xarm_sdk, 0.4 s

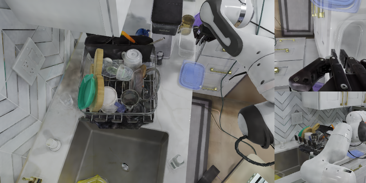R 694 -401 62, 12 9 -99, 78 60 15, 14. Camera 400 266 814, 34 -30 -89, -65 -76 1
arm.set_servo_cartesian([694.4, -401.0, 61.8, 171.3, -0.2, 127.7])
arm.set_gripper_position(133)

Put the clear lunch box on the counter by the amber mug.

arm.set_servo_cartesian([694.9, -400.9, 63.3, 171.3, -0.1, 128.6])
arm.set_gripper_position(0)
